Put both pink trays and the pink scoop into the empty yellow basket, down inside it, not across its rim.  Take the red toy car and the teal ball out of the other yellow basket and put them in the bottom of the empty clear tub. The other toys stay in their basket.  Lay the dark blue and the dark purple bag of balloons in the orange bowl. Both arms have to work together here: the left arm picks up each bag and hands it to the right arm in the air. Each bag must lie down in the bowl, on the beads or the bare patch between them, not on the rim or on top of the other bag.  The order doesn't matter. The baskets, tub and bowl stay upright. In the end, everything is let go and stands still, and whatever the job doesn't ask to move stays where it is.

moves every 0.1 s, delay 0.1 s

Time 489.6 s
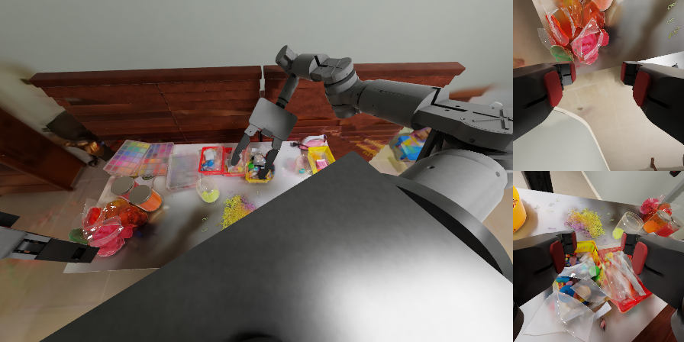C559 R492656347453557432412469535106e556566362 L373628265499600499597501477106e346560222 E468558

R500506503 L500496500
R500504504500499499500 L500494500
R500505504501499499500 L500496500
R500503502506498499500e499484499 L501496500e497492496
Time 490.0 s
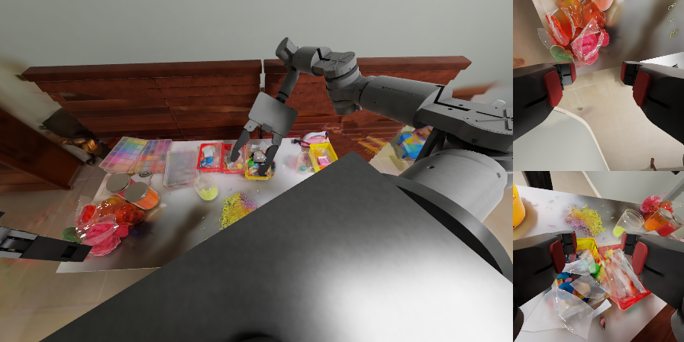C559 R488649351455558432411470534106e553558366 L369620266499600499597501478106e344553225 E468558

R499501501511497498500e544441513 L501494500e497488495
R498499500513495497500e535442509 L499491500
R499500499513493497500e514459501 L500495500
R500500498510491498500
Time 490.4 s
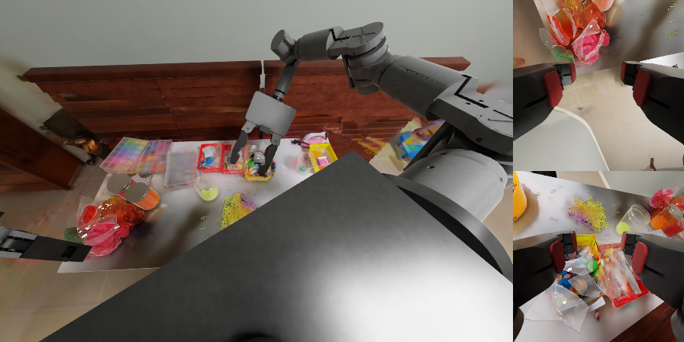C559 R487651351459566437409469526106e562547368 L369620266499600499598501478106e344553224 E468558

R499500498509491498500
R499501499505495499500
R500500500
hold
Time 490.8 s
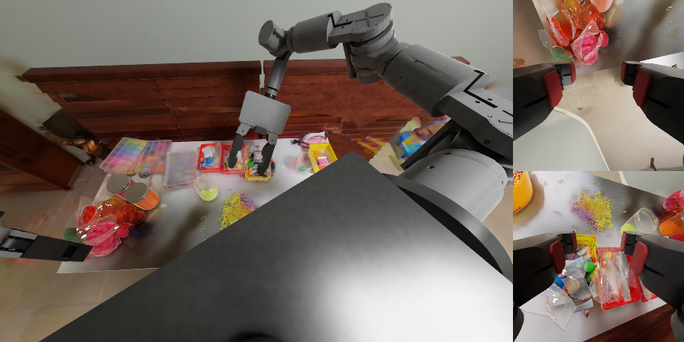C559 R486651349468574441406468511106e559539366 L370619266499600499598501478106e344553224 E468558

hold
hold
hold
R500499497502494499500
R500499494504487498500
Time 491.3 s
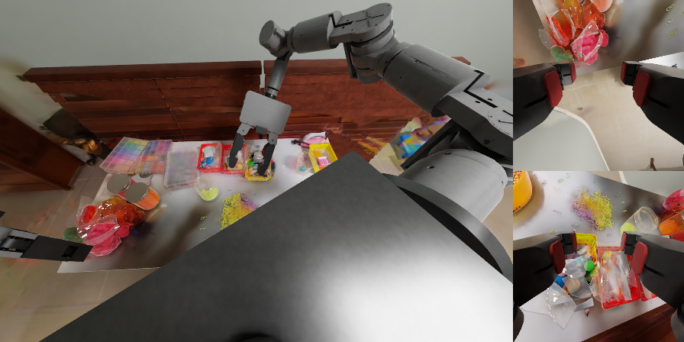C559 R487651350469575442405469510106e558539366 L370619266499600499597501478106e344553225 E468558

R500499491506483499500
R501500490506482499500
R503501492506481500500
R504501491506481500500
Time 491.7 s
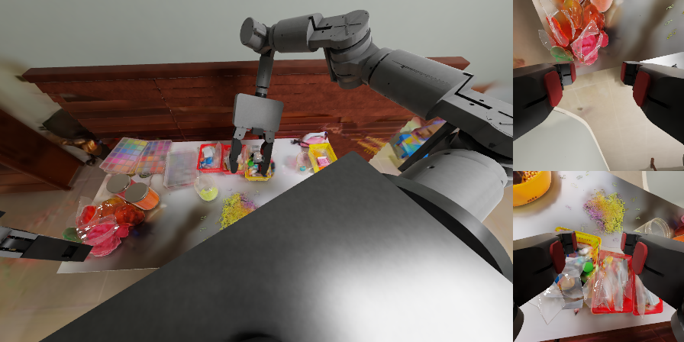C559 R488652347482579442405471489106e547540361 L370619266499600499597501478106e344553225 E468558

R505501492506481500500
R504501493506481500500
R505501493506481499500
R506501493505480500500e474500478
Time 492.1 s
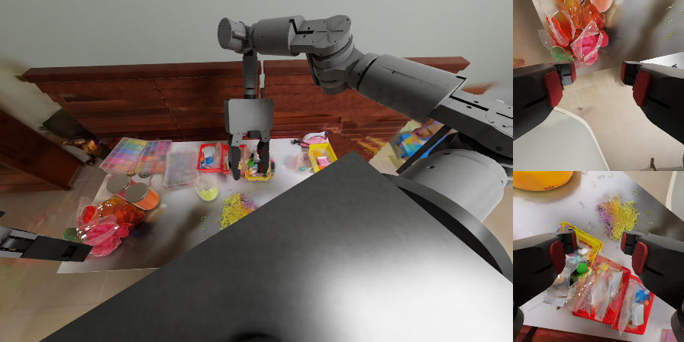C559 R490652343499585447414473457106e534541353 L370619266499600499597501478106e344553224 E468558

R507501495505480500500e476502478
R506502495505481500500
R506501495504480499500
R506501497503480499500e474512474
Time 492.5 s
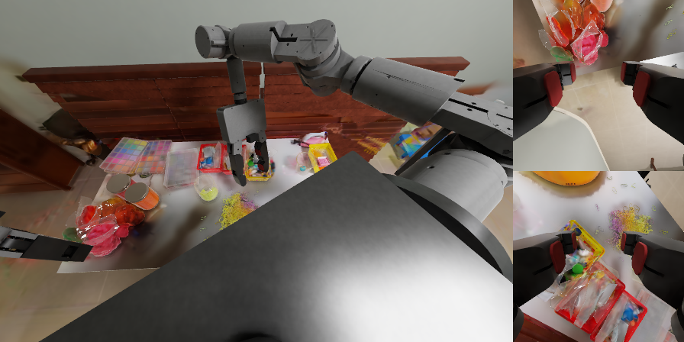C559 R493653342514589456429477433106e525541345 L370619266499600499597501478106e344553224 E468558

R507502497503480498500
R508502498503480498500
R508501498503480500500e502486499
R508501499503480501500e511475508
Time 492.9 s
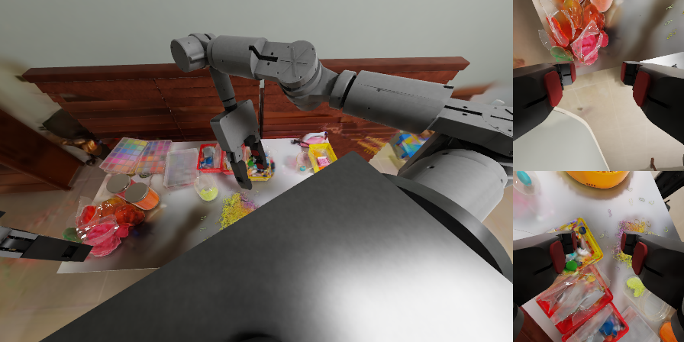C559 R496654340527590466453482414106e517543335 L369619266499600499598501478106e344553224 E468558

R507501503503480502500 Le498499498
R507501502502480501500 Le498497497
R504501502502484502500 Le498497497
R501501503502487502500e506486504 Le498497497
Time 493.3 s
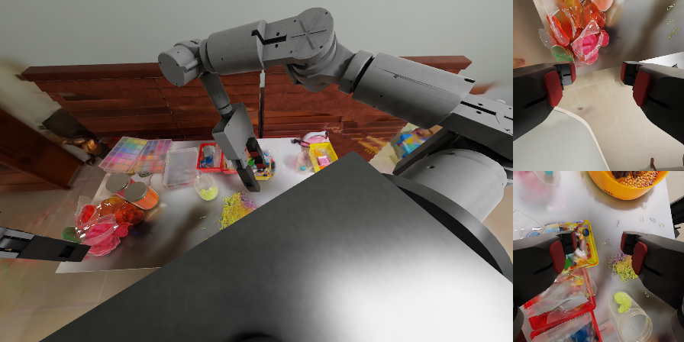C559 R499653339534591477479484404106e520533336 L369618266499600499597501478106e344552225 E468558

R498500502501493502500 Le498497497
R497501502500497501500 Le498497497
R500494501 Le498498497
R502488500e505489504 Le498498497
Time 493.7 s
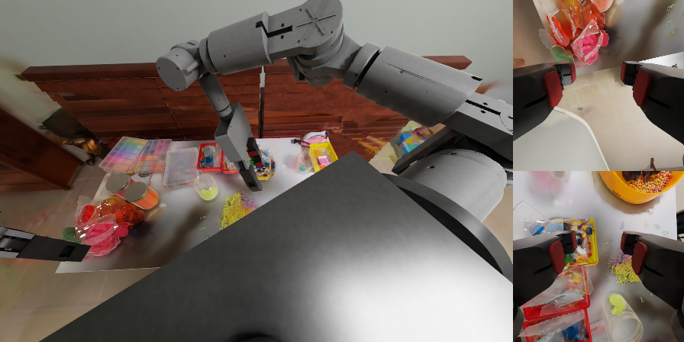C559 R499653341534592482488485402106e523529337 L369618266499600499597501478106e344552225 E468558

R500486509503499506500 Le498498497
R496484518505498512500
R492485528508498517500
R490487532510497519500 L500502500
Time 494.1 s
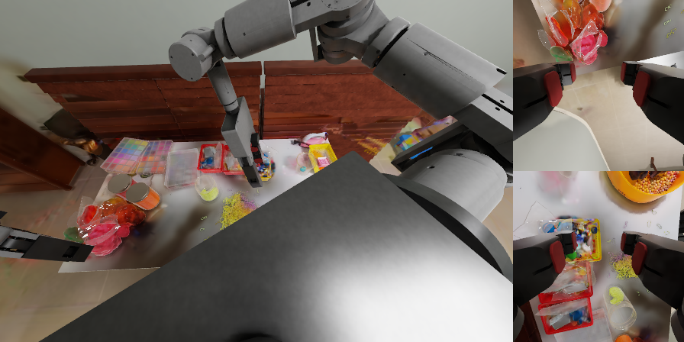C558 R503647340527595485492487401106e534517337 L374616263499600499597500477106e348549222 E468558

R491489528509497517500 L500502500
R492490524508498515500
R496494514504499508500
R498497505
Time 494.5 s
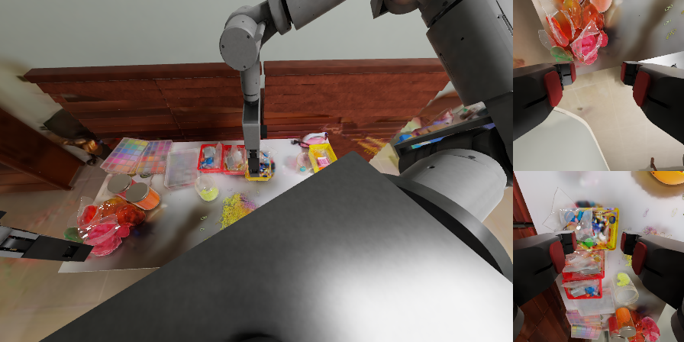C558 R499642352502600499497499400106e555500339 L374616263499600499597500477106e348550222 E468558

hold
hold
hold
R504500503504509501500
R508499506508518501500
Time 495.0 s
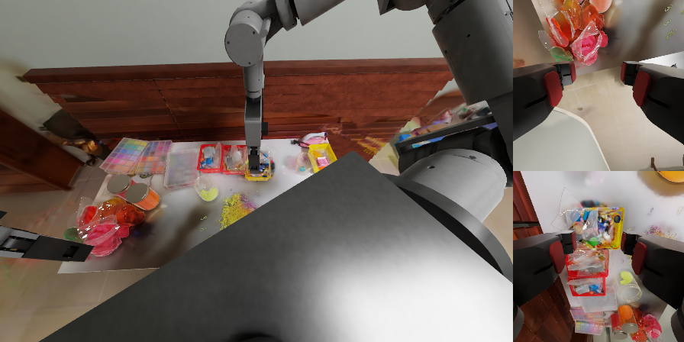C558 R499642354500600501495501400106e556497337 L374616263499600499597500477106e348550221 E468558

R512497509512527503500
R513498510514531505500
R515497512514532507500
R514497512515532508500
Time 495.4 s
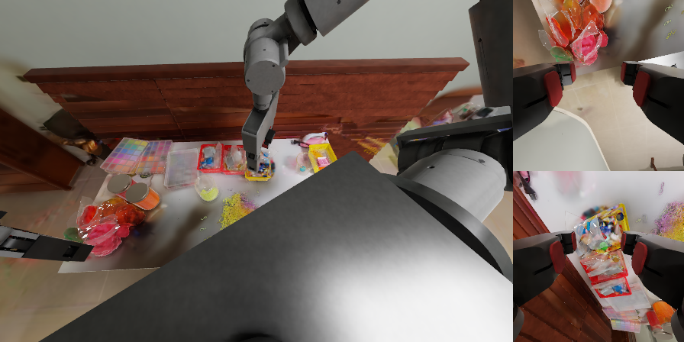C558 R505642357499598517456515411106e554488321 L374616263499600499597500477106e348550221 E468558

R514497512515532510500e474491423
R514497512514531512500
R514498512514531514500
R513499511514530515500
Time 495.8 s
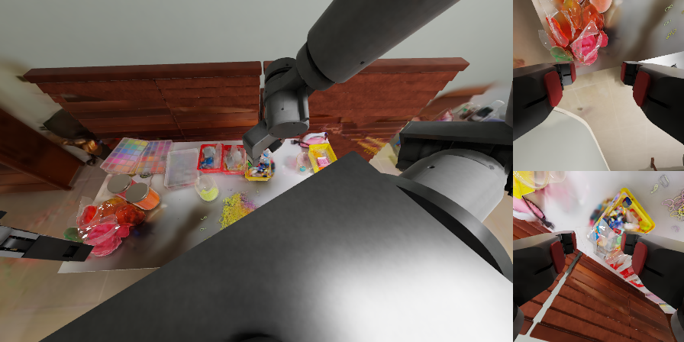C559 R511642361497592538418520446106e545485293 L374616263499600499597500477106e348550221 E468558

R511504508510521511500
R508510504508515509500
R504518498504508506500
R502524494502504503500
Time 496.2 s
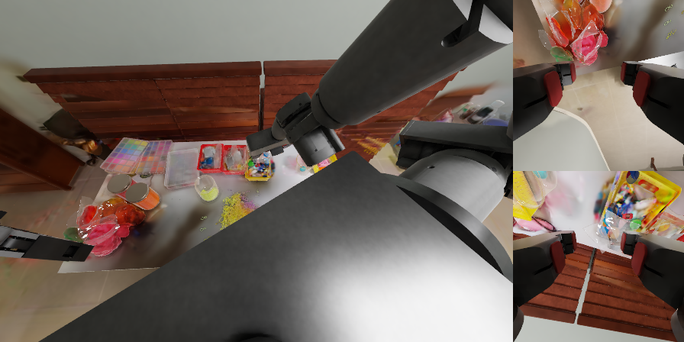C558 R515642366497586551405514472106e540488283 L374616263499600499597500477106e348550221 E468558

R500518493e493505519
R499506496e499500510
hold
hold
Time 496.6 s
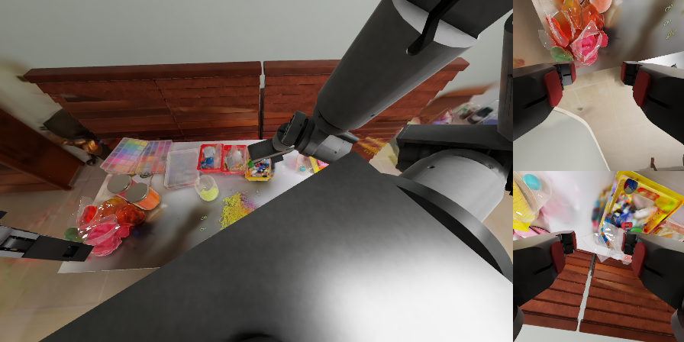C558 R515648363497586552404513474106e538490288 L374616263499600499597500477106e348550221 E468558

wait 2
R501502502
R502504503499499501500
R502504500499500501500e502499515
R501504496e503498523
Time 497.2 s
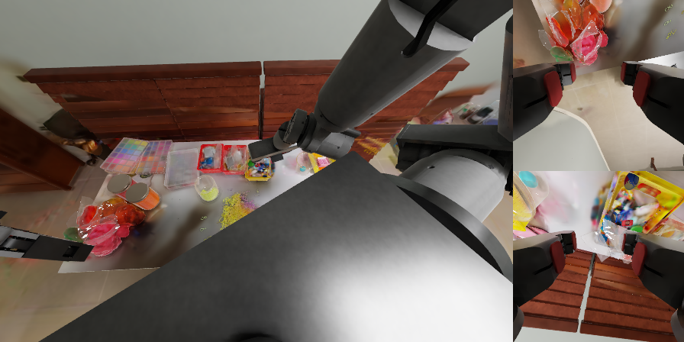C558 R515649365496586552404511474106e537490289 L374616263499600499597500477106e348550221 E468558

R501504493500504500500
R503503492500507500500
R504502489498511499500e503501534
R503501489496513499500e508502551
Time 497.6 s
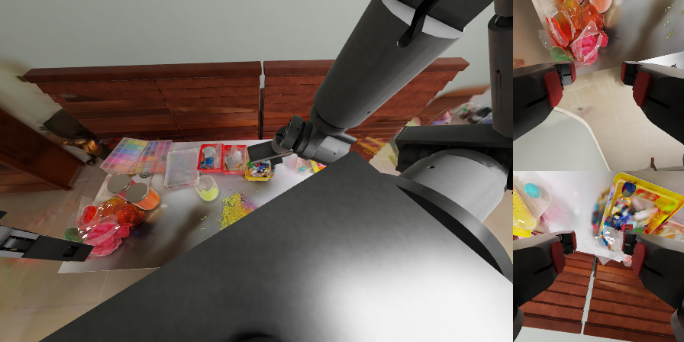C558 R516650362500586551403512480106e538491295 L374616263499600499597500477106e348550221 E468558

R506502487493514499500
R505502487492514499500
R503501490495511499500
R503501494497506499500
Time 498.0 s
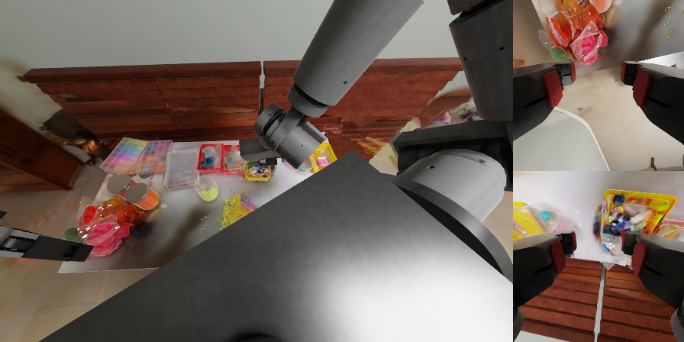C558 R517651357510590543401512497106e541492312 L374616263499600499597500477106e348550221 E468558

R501491498e510498515
R500481501e516493512
R493483499491501502500
R487489494482501503500
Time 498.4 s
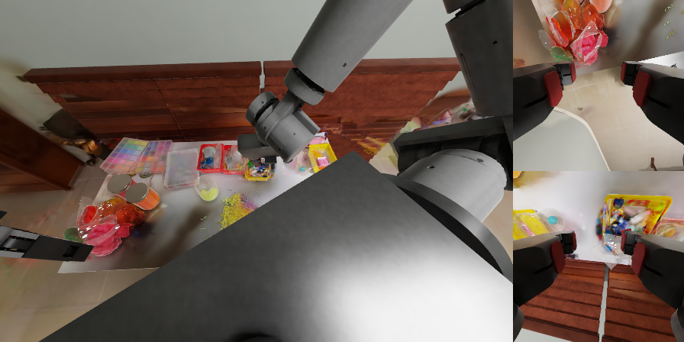C558 R517647356512592538401513500106e545493320 L374616263499600499597500477106e348550221 E468558

R484492490476501504500
R483494488474501505500
R482495488473501505500
R482496487473501504500
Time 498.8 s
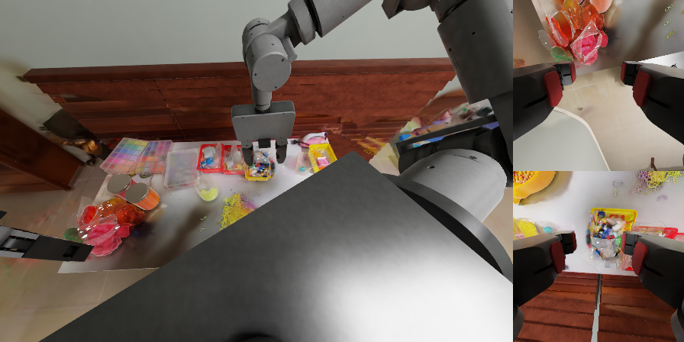C558 R509643353505600506400506496106e561500342 L374616263499600499597500477106e348550221 E468558

R484496487476501503500
R487497488479501503500e490528515
R493499493489500502500e491511504
R498499497497500501500
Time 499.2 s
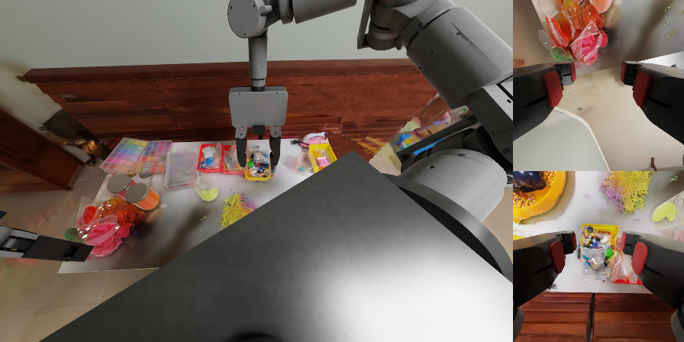C558 R502641349500597476400499496106e562513354 L374616263499600499597500477106e348550221 E468558

hold
hold
hold
R505500507509497501500
R510500514519494502500
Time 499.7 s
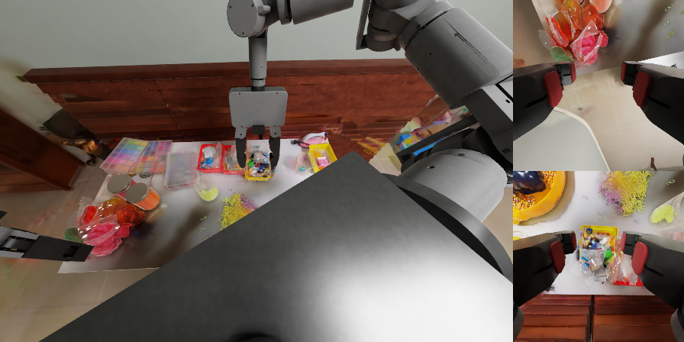C558 R503642348500597476400499496106e562511352 L374616263499600499597500477106e348550221 E468558

R514498523528491502500
R517498528534489502500
R517498530536487500500e473441410
R516498529536487499500e445457377
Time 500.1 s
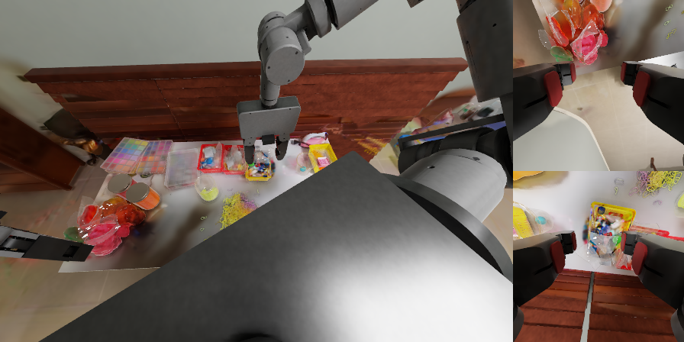C558 R510642357499599517401502483106e563493333 L374616263499600499597500477106e348550222 E468558

R514502522528491498500
R511508512519493498500
R505513504510496499500
R503517496503498498500e480514487
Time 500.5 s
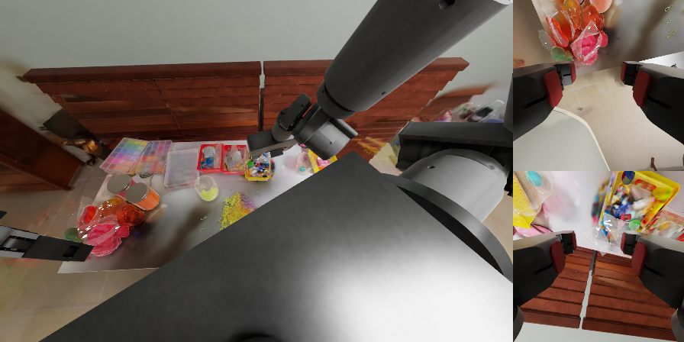C558 R515645365497586550404511474106e542487292 L374616263499600499597500477106e348550221 E468558

R501511497e494504510
R500503499
hold
hold
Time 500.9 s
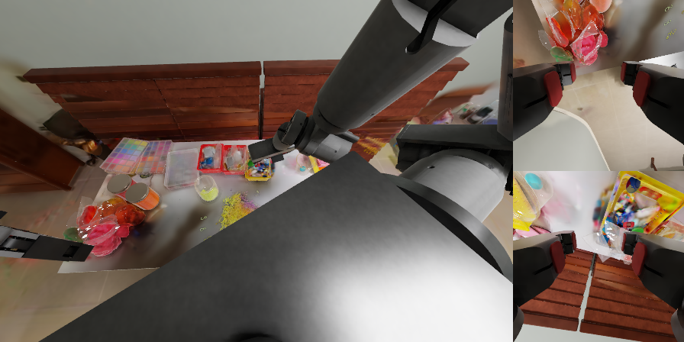C558 R516648364498586552404513474106e538490289 L374616263499600499597500477106e348550221 E468558

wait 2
R500501500
R500502500
Re504497517
R500501500e506496524
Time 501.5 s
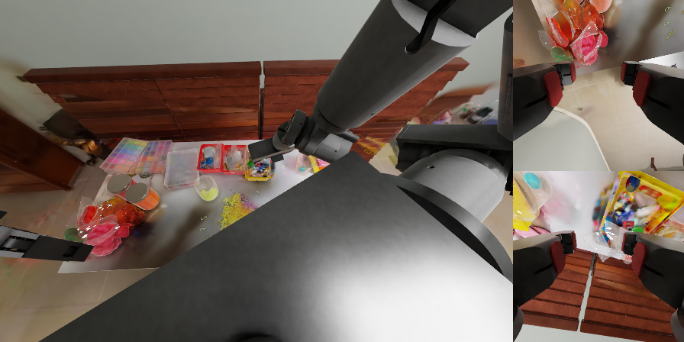C558 R515648364497585552404513474106e538490289 L374616263499600499597500477106e348550221 E468558

R500502500
R500502499
R500502499e505499521
Re507499529
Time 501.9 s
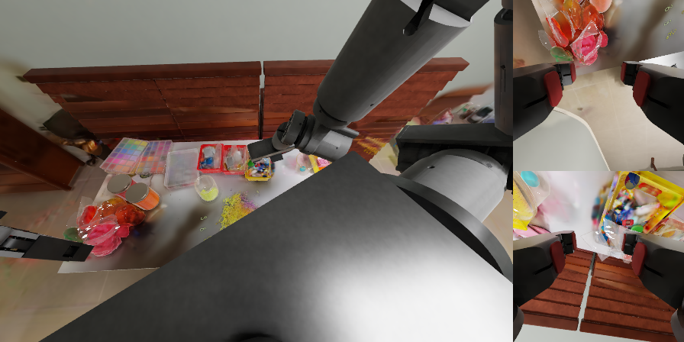C558 R515649365497585552404513474106e539489295 L374616263499600499597500477106e348550221 E468558

R500501500
R500502500
R500503499e504502520
Re507502526
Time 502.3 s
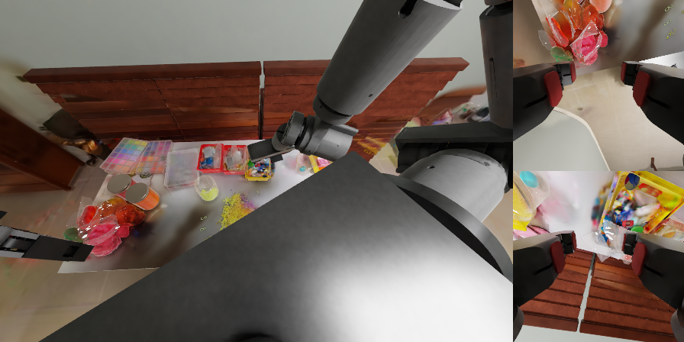C558 R515649365497585552404512474106e540489302 L374616263499600499597500477106e348550221 E468558

R501501500
R501502500
Re504502514
R500502499e505503518
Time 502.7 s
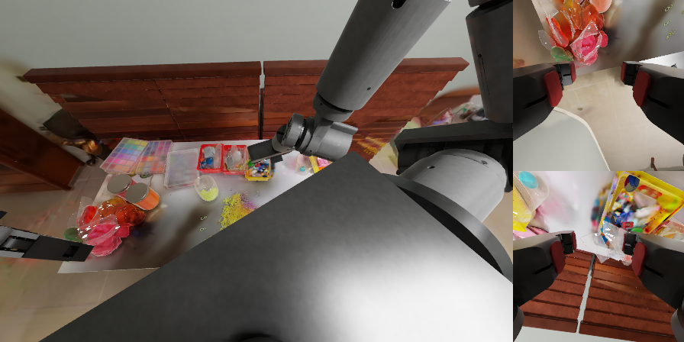C558 R515650364497585552404513474106e541491309 L374616263499600499597500477106e348550221 E468558

R500502499
hold
R500502500
R500502500e503504514
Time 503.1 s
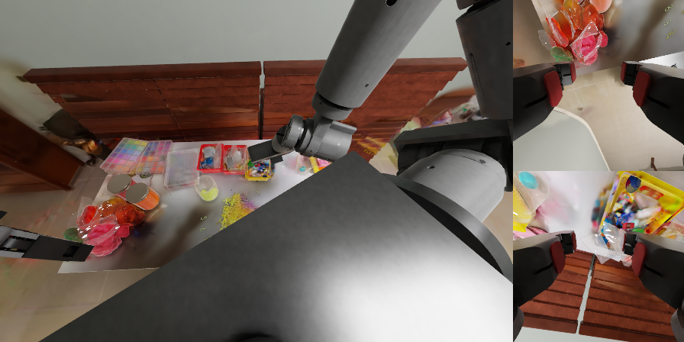C558 R515651364497585552404513474106e542492313 L374616263499600499597500477106e348550221 E468558

Re504504517
R500502499
R500503499
hold
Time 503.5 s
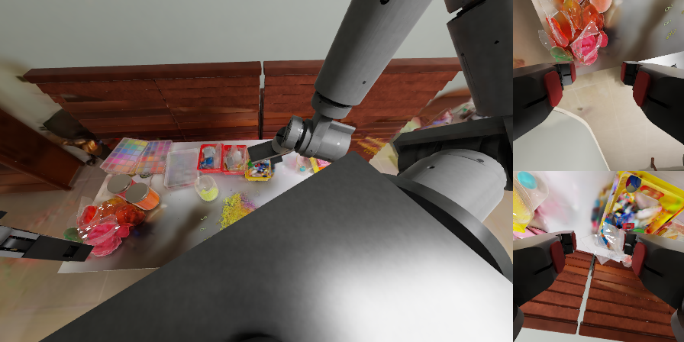C558 R515651365497585552404513474106e542493317 L374616263499600499597500477106e348550221 E468558

R500500500
hold
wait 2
R501500497500501500500
R502501495500503501500
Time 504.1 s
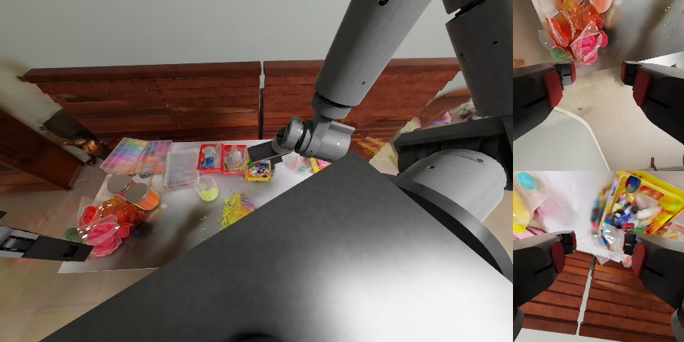C558 R515651364497585552404513474106e542494318 L374616263499600499597500477106e348550221 E468558

R503501493499505501500
R504500492499507500500e499504508
R504500491498509499500e498506510
R504501489497510499500
